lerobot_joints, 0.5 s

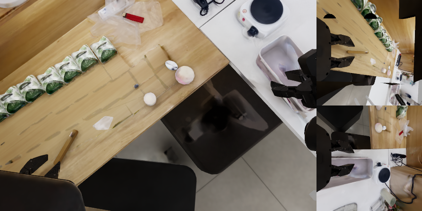R joints 12 -56 -20 -107 -8 50 62, 449 -478 74, 43 27 -86, 64 -77 7, 47. L joints 97 11 13 -152 3 4 -12, 116 209 47, 66 -25 -71, -35 -94 0, 43. Camera 173 -184 855, 20 9 -98, 12 -99 -7
{"right_j1.pos": 12.1, "right_j2.pos": -56.3, "right_j3.pos": -20.1, "right_j4.pos": -107.4, "right_j5.pos": -8.3, "right_j6.pos": 50.2, "right_j7.pos": 61.8, "right_grip.pos": 44, "left_j1.pos": 96.9, "left_j2.pos": 11.5, "left_j3.pos": 13.5, "left_j4.pos": -152.1, "left_j5.pos": 3.4, "left_j6.pos": 4.3, "left_j7.pos": -11.6, "left_grip.pos": 40}

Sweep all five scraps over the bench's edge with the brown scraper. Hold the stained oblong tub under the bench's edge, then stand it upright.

{"right_j1.pos": 12.1, "right_j2.pos": -54.4, "right_j3.pos": -17.8, "right_j4.pos": -104.6, "right_j5.pos": -7.3, "right_j6.pos": 47.0, "right_j7.pos": 59.8, "right_grip.pos": 42, "left_j1.pos": 93.3, "left_j2.pos": 18.3, "left_j3.pos": 11.2, "left_j4.pos": -147.2, "left_j5.pos": 5.3, "left_j6.pos": 3.7, "left_j7.pos": -6.4, "left_grip.pos": 39}
